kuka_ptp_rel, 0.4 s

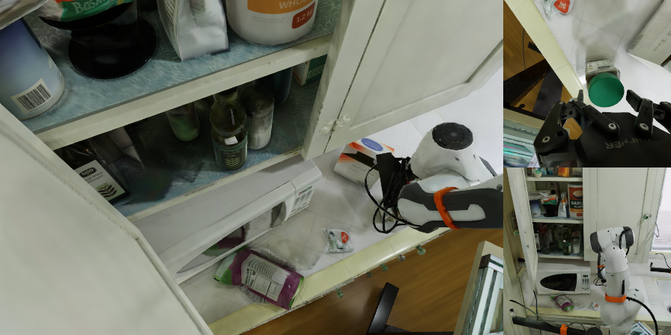R joints 6 17 -40 -147 9 157 111, 329 -281 119, -13 -7 -99, 46 -89 0, 82. Camera 538 224 1006, 22 -38 -90, -87 -49 0

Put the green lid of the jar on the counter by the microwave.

PTP_REL {A1 -0.18, A2 -0.10, A3 0.14, A4 -0.04, A5 -0.08, A6 0.01, A7 -0.18}
GRIP(78.2)
